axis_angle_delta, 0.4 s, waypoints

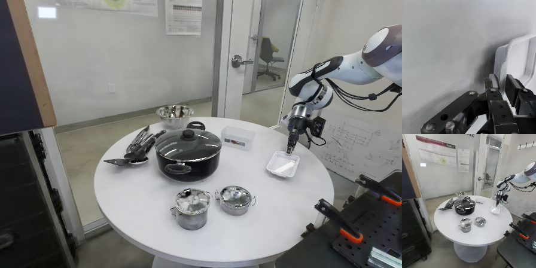R 506 -220 26, -35 72 -60, -25 55 80, 11. Camera 37 552 518, 74 -51 -45, -56 -83 3

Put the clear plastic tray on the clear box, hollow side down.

position: -0.9 2.2 9.5; rotation: 0.92 0.40 0.02 8.7; gripper: 0.0
